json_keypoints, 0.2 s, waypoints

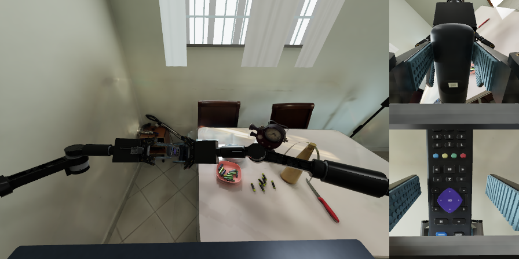R 533 82 193, 33 89 -33, -73 1 -68, 75. L 494 102 242, 10 -99 -13, -73 2 -68, 46. Base. Camera 101 0 623, 82 -2 -57, -2 -100 1
{"right": {"points": [494.2, -24.6, 232.9, 568.0, 81.0, 225.5, 498.5, 82.3, 160.8]}, "left": {"points": [481.7, 220.0, 257.2, 469.2, 102.1, 219.3, 517.8, 101.0, 264.3]}, "base": [0.0, 0.0, 0.000]}

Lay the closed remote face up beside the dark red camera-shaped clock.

{"right": {"points": [494.2, -24.6, 232.9, 567.7, 81.0, 225.0, 498.8, 82.4, 161.2]}, "left": {"points": [481.7, 220.0, 257.2, 475.2, 101.9, 224.8, 511.8, 101.2, 258.8]}}
